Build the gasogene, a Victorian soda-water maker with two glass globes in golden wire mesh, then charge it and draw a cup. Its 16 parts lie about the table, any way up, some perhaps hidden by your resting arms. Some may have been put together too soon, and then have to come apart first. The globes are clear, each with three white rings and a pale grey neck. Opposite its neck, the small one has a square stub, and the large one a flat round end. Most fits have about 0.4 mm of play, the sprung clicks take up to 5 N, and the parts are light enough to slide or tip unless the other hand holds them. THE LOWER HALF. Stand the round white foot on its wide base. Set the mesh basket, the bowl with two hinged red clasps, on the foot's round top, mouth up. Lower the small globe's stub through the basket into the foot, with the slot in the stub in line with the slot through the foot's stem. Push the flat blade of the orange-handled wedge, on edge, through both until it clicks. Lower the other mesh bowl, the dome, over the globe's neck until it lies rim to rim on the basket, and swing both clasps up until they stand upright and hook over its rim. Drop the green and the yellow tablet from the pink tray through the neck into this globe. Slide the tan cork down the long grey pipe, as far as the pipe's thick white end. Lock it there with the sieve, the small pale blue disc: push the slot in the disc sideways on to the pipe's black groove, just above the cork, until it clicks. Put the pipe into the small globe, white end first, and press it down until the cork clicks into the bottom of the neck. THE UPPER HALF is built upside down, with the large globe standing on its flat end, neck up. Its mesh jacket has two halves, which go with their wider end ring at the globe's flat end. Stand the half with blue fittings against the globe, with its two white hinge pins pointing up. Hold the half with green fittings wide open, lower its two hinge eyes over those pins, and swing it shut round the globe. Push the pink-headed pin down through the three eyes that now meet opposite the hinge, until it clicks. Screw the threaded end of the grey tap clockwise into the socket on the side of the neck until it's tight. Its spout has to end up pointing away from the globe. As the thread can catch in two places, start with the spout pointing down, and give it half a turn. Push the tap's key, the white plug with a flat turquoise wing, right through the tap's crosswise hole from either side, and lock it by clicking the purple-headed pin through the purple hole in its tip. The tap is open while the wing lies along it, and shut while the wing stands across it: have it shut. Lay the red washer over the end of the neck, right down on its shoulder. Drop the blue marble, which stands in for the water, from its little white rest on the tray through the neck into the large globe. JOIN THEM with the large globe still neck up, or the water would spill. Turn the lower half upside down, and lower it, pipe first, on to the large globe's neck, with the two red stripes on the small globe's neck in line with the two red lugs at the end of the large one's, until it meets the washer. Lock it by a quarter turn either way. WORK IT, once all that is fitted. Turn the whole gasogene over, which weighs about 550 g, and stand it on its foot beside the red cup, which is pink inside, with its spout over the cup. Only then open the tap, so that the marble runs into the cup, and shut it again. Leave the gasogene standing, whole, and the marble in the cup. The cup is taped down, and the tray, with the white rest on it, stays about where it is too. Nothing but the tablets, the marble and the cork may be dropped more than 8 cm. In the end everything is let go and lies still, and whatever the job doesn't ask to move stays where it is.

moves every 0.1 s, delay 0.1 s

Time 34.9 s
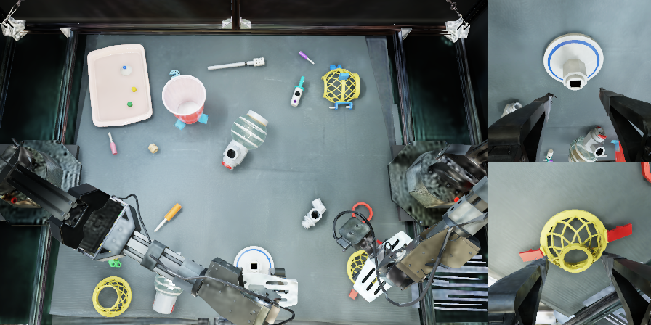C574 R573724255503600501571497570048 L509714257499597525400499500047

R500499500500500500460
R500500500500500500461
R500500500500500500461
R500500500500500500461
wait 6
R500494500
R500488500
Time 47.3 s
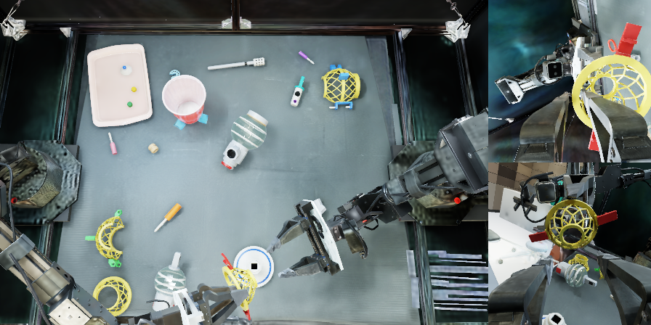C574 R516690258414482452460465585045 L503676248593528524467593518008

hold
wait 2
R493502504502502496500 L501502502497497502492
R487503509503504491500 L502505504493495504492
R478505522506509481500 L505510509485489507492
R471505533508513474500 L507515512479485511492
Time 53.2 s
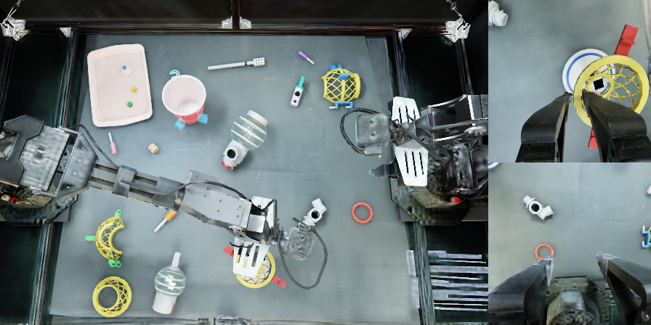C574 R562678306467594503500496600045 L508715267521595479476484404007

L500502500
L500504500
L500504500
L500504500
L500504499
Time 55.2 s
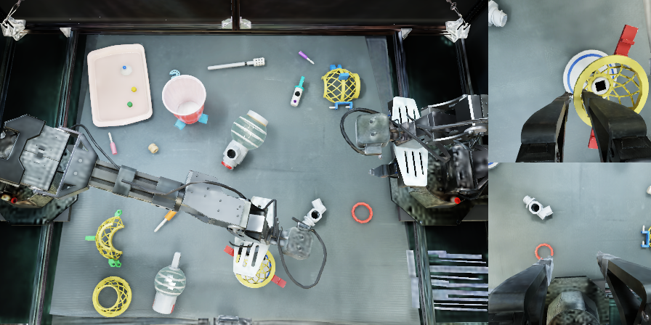C574 R562678306467594503500496600045 L508717267521595479477484404010

L500499499500500500513
L500498499
L499494500
L498491501
L496479503
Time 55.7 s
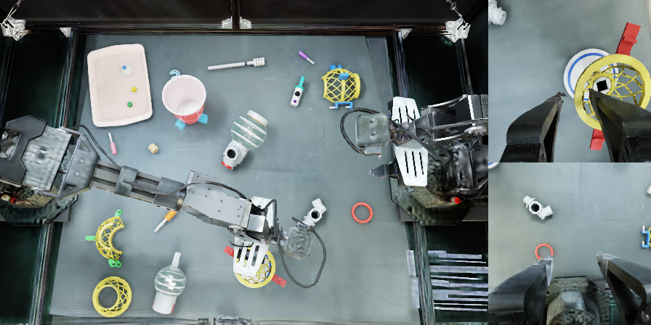C574 R562678306467594503500496600045 L508717267520596479477484404023

L495468505
L495460506
L497458507
L500469504499500497500
L502478502499500497500
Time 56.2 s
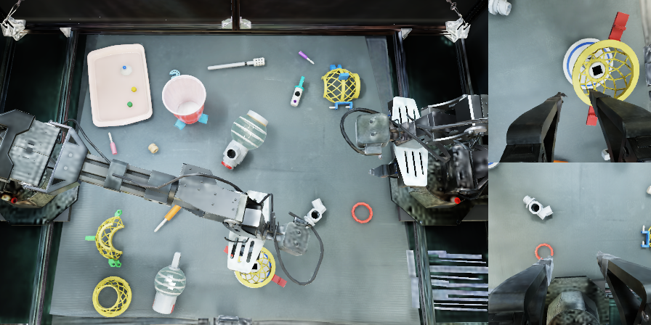C574 R562678306467594503500496600045 L505709269519596479477484404023

L502485501
L502486500500500497500
L503486500499500497500
L503486499499500497500
L502489499
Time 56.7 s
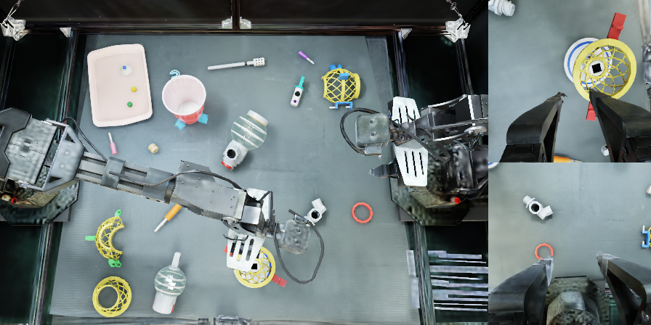C574 R562678306467594503500496600045 L505707270519596479477484404023

L501493500
L500496500
hold
hold
hold
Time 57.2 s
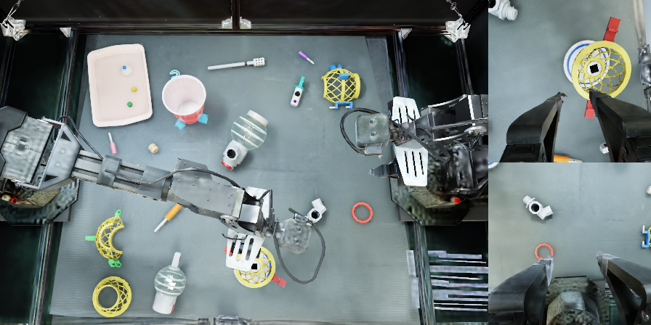C574 R562678306467594503500496600045 L505705270521596479476484404023

hold
L495499497502503499536
L491497495504507498536
L479496489507515497523
L469497482510522497506
L463499476513527497500
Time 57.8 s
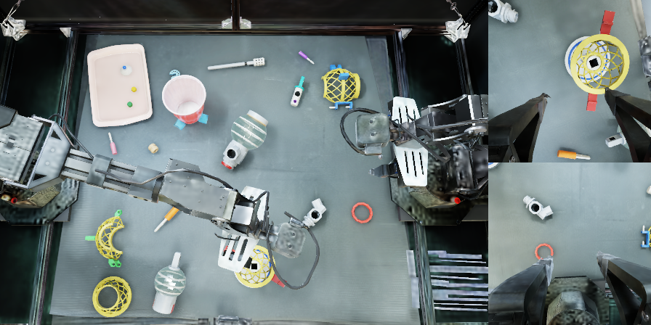C574 R562678306467594503500496600045 L502702269523596482466490407059

L460502476515529496500
L459505477515529496500
L459508478515529496500
L460512479515528496500
L460514480515528496500
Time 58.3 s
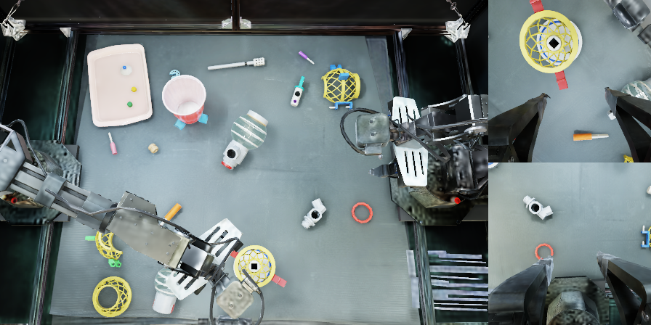C574 R562678306467594503500496600045 L488700261525597492430512430059

L460516480515529496500
L460517480515529496500
L460520480515529495500
L460522481516529495500
L460525480516529496500
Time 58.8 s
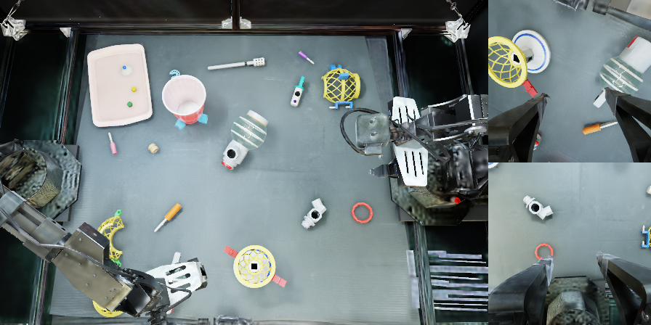C574 R562678306467594503500496600045 L474703251532595500409530471059

L460528481516529496500
L461530482516528496500
L462531483515527496500
L470528488513521497500
L477525493510515498500
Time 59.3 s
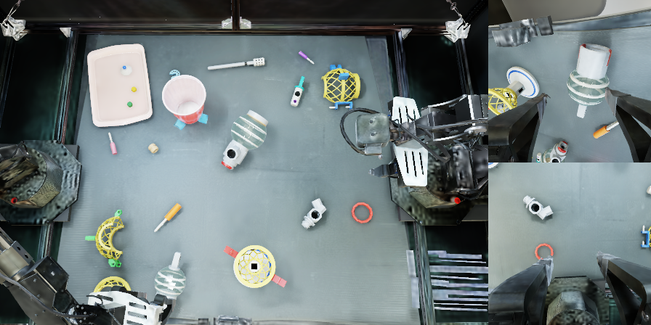C574 R562678306467594503500496600045 L459710241542591504410540519059

L487519498507508500500
L492516502505504501500
L494516504504501502500
L495515504504501502500
L495515505504501502500
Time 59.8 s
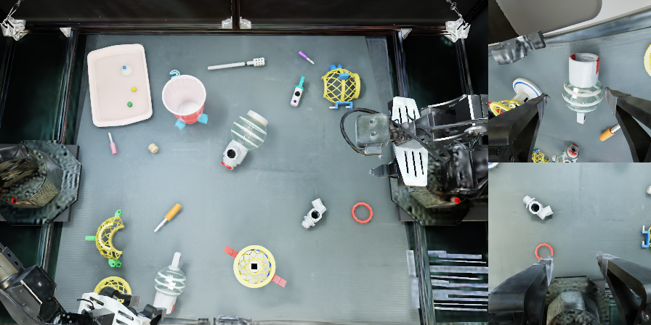C574 R562678306467594503500496600045 L458711239544590503413541526059

L494515504504501502500
L495512503503500502500
L497508502
L498504501
L499502501
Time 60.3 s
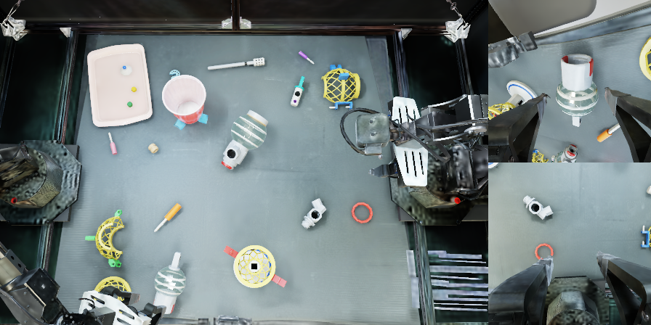C574 R562678306467594503500496600045 L457715240542591506412539528059

hold
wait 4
L501501499501500503500
L503501499502499507500
L507501497504498513500
L512500496505496518500
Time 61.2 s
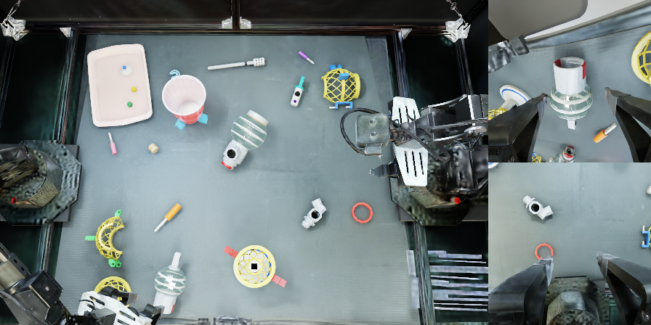C574 R562678306467594503500496600045 L455716240536593509410532529059

L514501498506494521500
L515501497506493522500
L512500497505494518500
L510498497503496513500
L508496498501498507500
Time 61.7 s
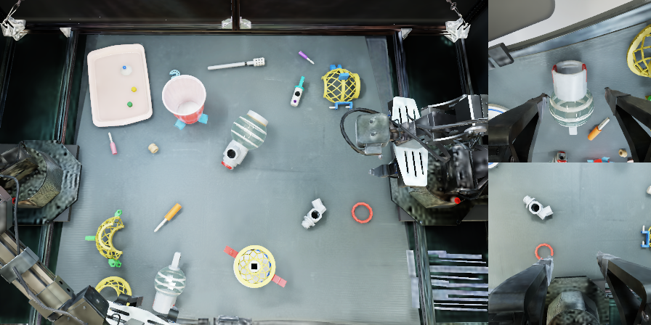C574 R562678306467594503500496600045 L459719239504598520403499525059

L506495498
L506497499
L506500500
L506506501
L506510503
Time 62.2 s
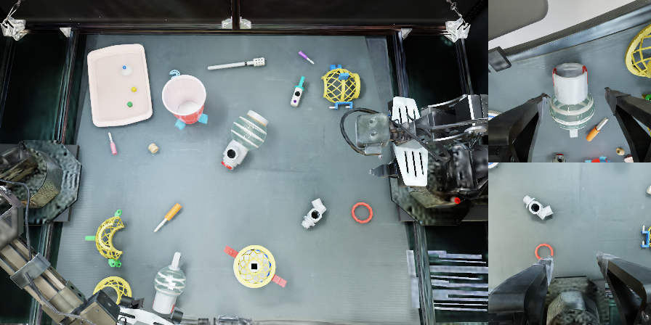C574 R562678306467594503500496600045 L460720238501598521403496524059

L505513505
L504515506
L505513506
L504512506
L504508505
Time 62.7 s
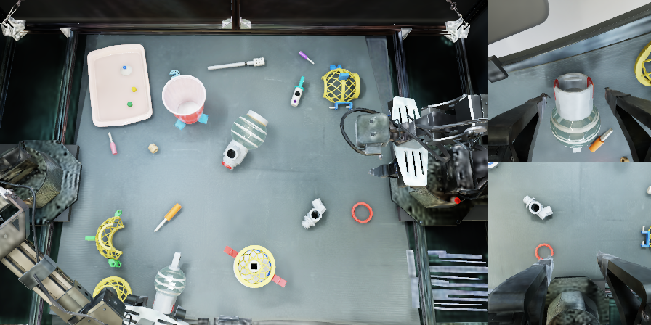C574 R562678306467594503500496600045 L460727239501598520403496524059

L504507505
L504504505
L504502504
L504501504
L504499503
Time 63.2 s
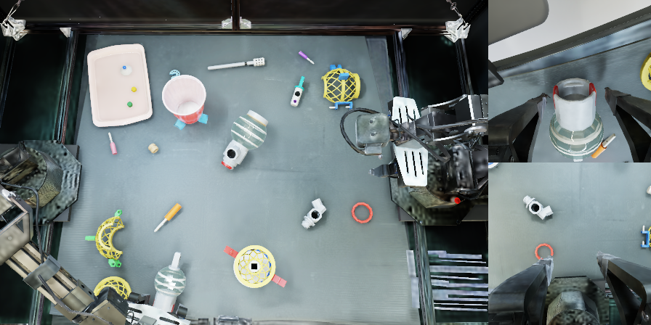C574 R562678306467594503500496600045 L460729240501598520403496525059

L503499504
L503499504
L503498503
L503498502
L502498501
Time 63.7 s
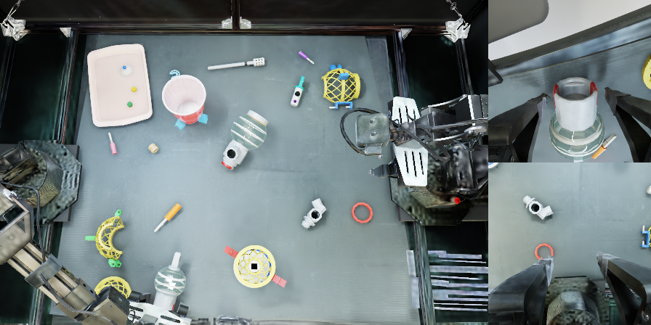C574 R562678306467594503500496600045 L461730241501598520403496524059

L501498500
L501498500
L500498499
L501498499
hold
L500498499
L500499499499500499460
L501499500499500499460
L500498500499501500460
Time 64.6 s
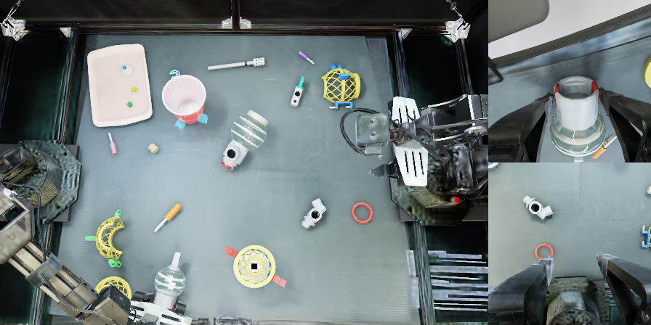C574 R562678306467594503500496600045 L461730241501598520403496524044

L500498500500500500460
L500499500500500500460
L500499500500500499460
hold
hold
hold
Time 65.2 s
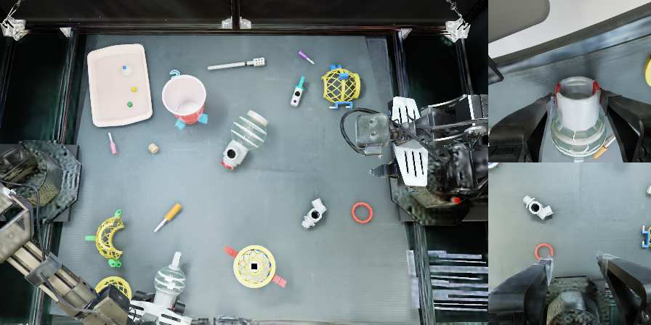C574 R562678306467594503500496600045 L461730241502598520403497524043

hold
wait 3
L500493500
L500487499
L500479499
L501474498
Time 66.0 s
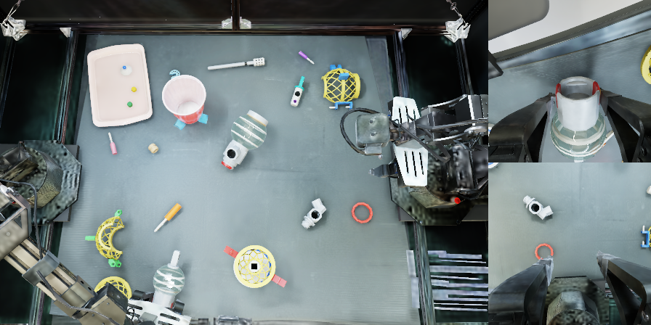C574 R562678306467594503500496600045 L461727242502598521403497523043

L503474496
L502477496
L502485496
L502492495
L503496495
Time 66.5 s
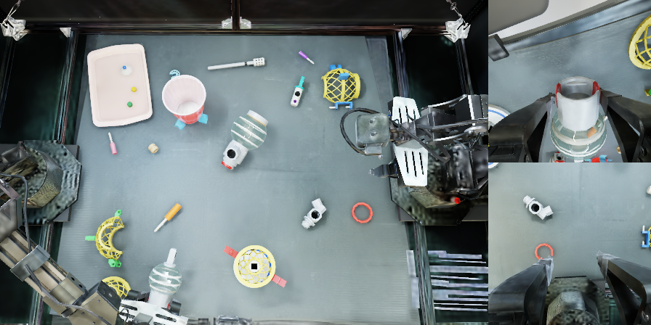C574 R562678306467594503500496600045 L461719242502598521403497523043

L503497495
L502498496
L502498496
L501498497
L501499498
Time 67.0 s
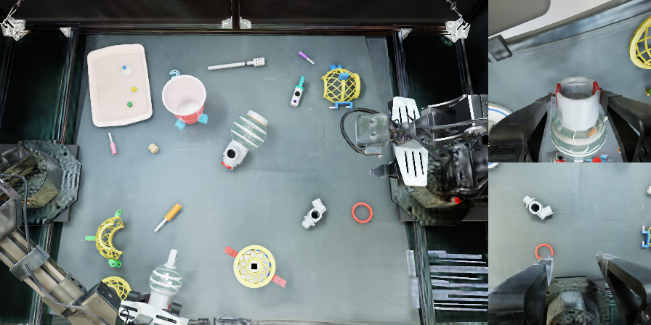C574 R562678306467594503500496600045 L461718242502598520403497524043

hold
hold
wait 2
R497502497502503498500 L504493501496499501490
R495504493503505495500 L507485502492499501490
R488509483509510491500 L518468506482497503490
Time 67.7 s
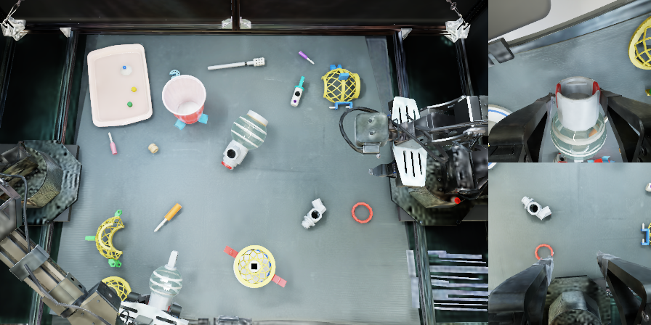C574 R562678305468595505503496600045 L461717241501598518403497525043

R483512477514515487500 L527454509474496504490
R477516468521518488500 L536445513466494505490
R473517466527521490500 L540444513461493506490
R470516464532520498500 L541448512458493507490
R469516464534518504500 L541453511457493508490
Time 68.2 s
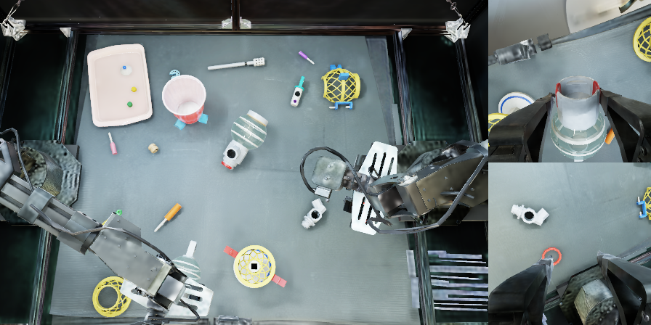C574 R553686293492593536530468590045 L474699245494596473403500522043

R469514463535514514500 L541459510456493509490
R469513464534510519500 L541467509456494510490
R470511465531504526500 L540478509458494510490
R471509466529500529500 L539481509460495510490
R473507468524495532500 L537489508461495509490
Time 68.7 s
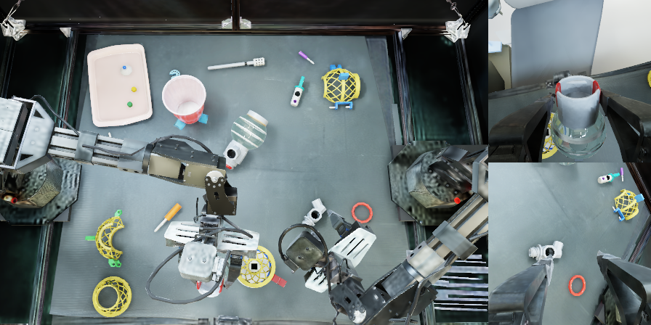C574 R539696274483558580561442555045 L493683250490556418401502513043

R475505470519492532500 L536494508462496509490
R477503472514488531500 L535501508464496508490
R479501474511487530500 L534505510466496508490
R481500475508485529500 L527507509473496507490
R482500475506483528500 L520506507480497505490
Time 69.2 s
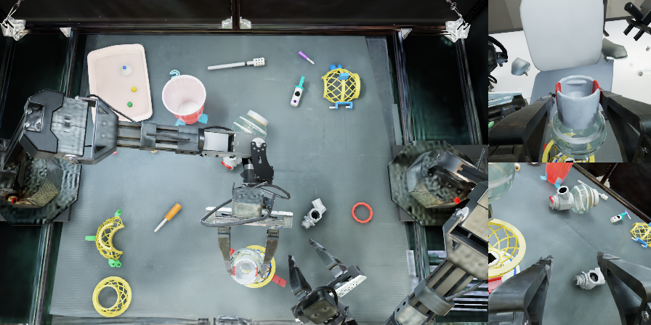C574 R530702264456528585575459552045 L505684252491513401400499509043

R484501476503481527500 L511503504488498503490
R485502477502480526500 L506501503494499501490
R486502478500479523500 L503500502497499501490
R486502479499479522500 L502500502
R490506482499482517500 L502500502
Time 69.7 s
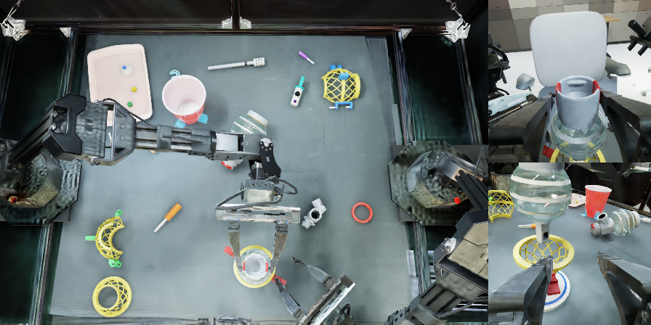C574 R522707253427502568568490573045 L508684253493500400400498507043

R494508486500486513500 L502500503
R498507491500491508500 L502501503
R501505495500495504500 L501501502
R502500497500497502500 L501502501
R502495498
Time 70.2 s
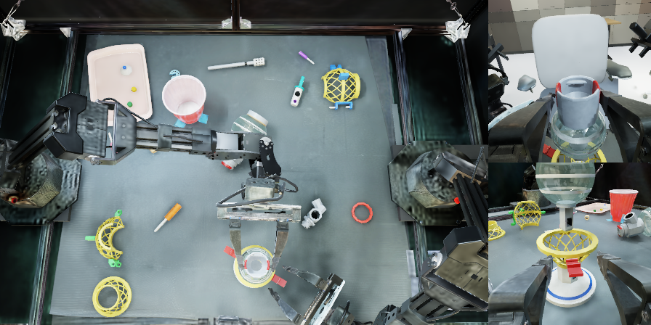C574 R520713251420495560560497580045 L509684253494499400400497506043

R502492497500498502500
R503492498
R503492498
R503491498
R502492498
R501492499
R501494499
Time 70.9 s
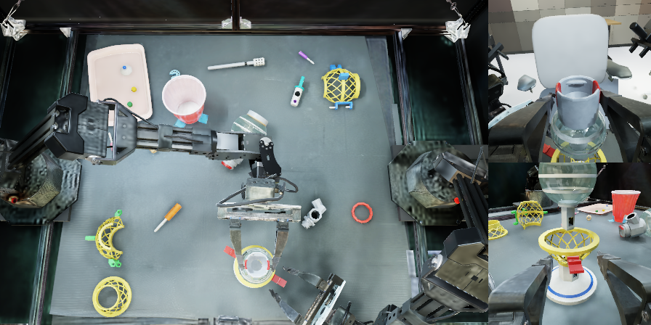C574 R520712250419494559559497581045 L509685253494499400400497506043

R501496500
R500498500
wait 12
L500503500
L500506500
L500512500
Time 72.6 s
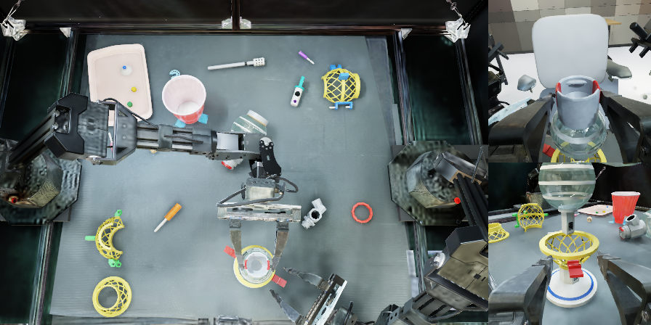C574 R521711250419494559559498581045 L509685253494498400400497506043

L500516500
L499514500
L500513500
L499511500
L500511500
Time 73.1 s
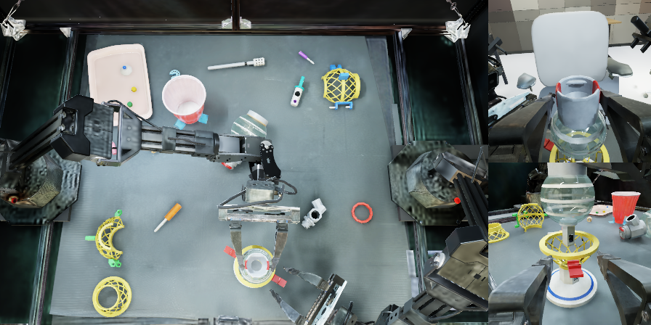C574 R521711250419494559559498581045 L509690253494498400400497507043

L499511500
L500508500
L500509500
L500509500501500501490
L500508500
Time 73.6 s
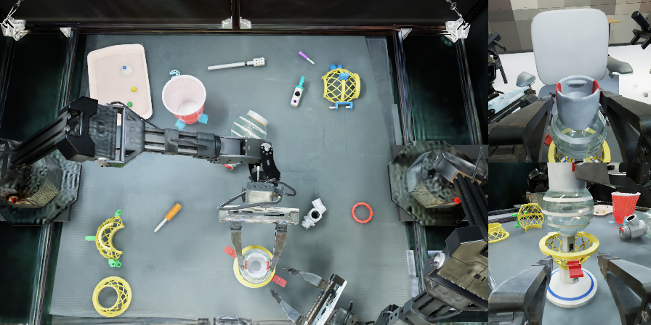C574 R521711250419494559559498581045 L509693253493498400400497507043

L500504500
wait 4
L500502500
L500502500
L500503500
L500504500
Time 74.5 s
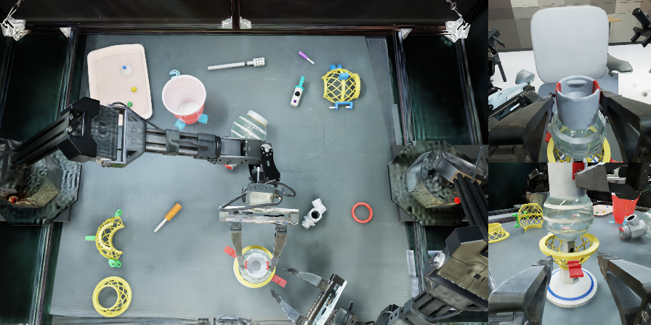C574 R521711250419494559559498581045 L509695253494499400400496507043

L500505499
L500504500
L500505500
L500506500
L500506500
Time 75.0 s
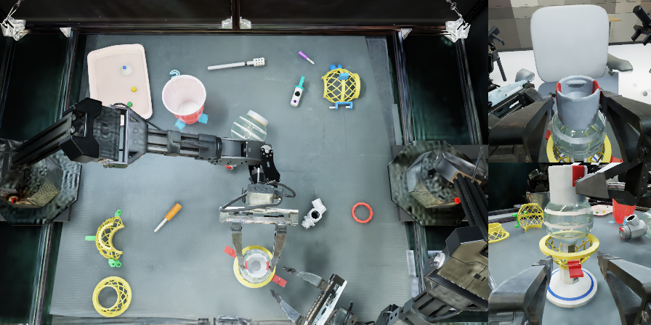C574 R521711250419494559559498581045 L509697253494499400400496506043

L500505500
L500503500
L499503499
hold
hold
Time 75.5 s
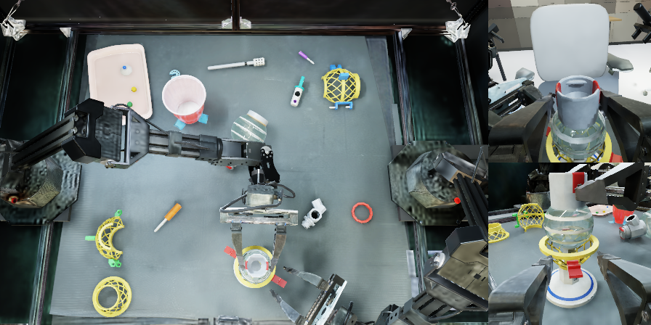C574 R521711250419494559559498581045 L509698253494499400400496506043

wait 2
L500502500
L500502500
L500506500
L500508500501500499490
L500510500
L499509500
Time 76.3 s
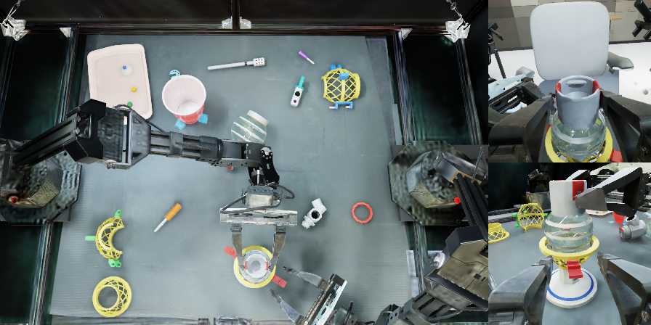C574 R521711250419494559559498581045 L509700253494500400400497506043

L499508500
L500508500
L500508500
L500505500
L500503500
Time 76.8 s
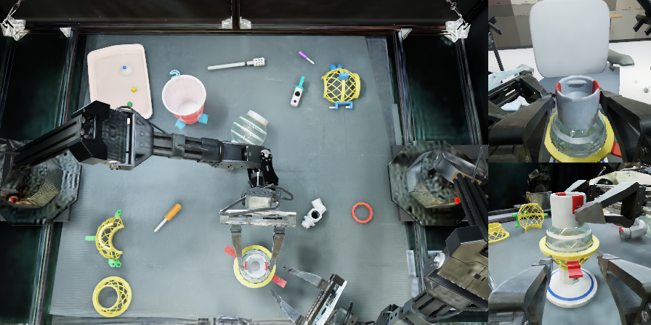C574 R521711250419494559559498581045 L509704253494500400400497506043

L500502500
hold
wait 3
L500501500500500499518
L500500500500500499518
L500500500500500500516
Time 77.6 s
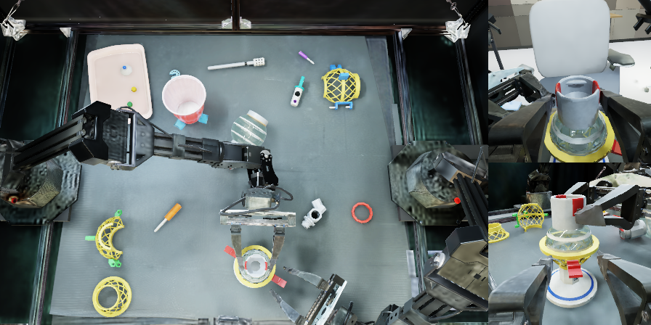C574 R521711250419494559559498581045 L509704253494500400400497506050

hold
L500499504
L500500507
L501499515
L502499521
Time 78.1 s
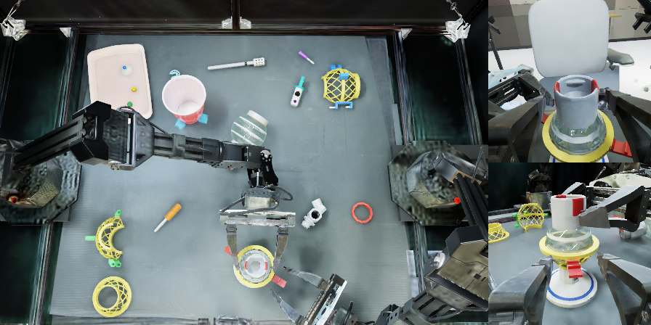C574 R521711250419494559559498581045 L509704254493500400400497507059

L503499523
L503498519
L503498515
L502498512
L502498511
